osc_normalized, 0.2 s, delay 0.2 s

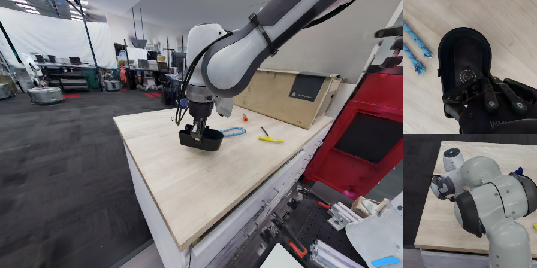R 526 232 76, 7 -9 -99, -60 79 -11, 5. Camera 182 503 341, 68 -56 -47, -60 -80 8

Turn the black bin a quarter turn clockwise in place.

[0.036, 0.010, -0.027, -0.003, -0.002, -0.218, 1.00]
